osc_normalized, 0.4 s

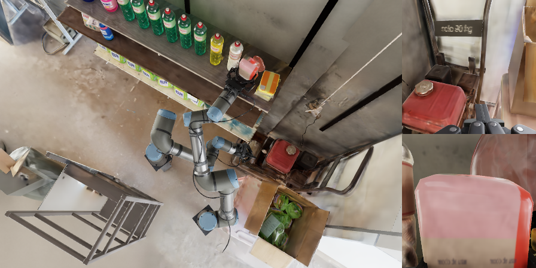R 647 172 849, 97 23 8, 23 -97 -2, 87. L 506 -180 302, 50 -73 -47, -82 -57 1, 0. Camera 22 -206 2099, 17 20 -96, 78 -63 0

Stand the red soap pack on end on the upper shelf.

[0.001, 0.003, -0.018, 0.000, 0.000, 0.000, -1.00, 0.000, 0.000, 0.000, 0.000, 0.000, 0.000, 1.00]
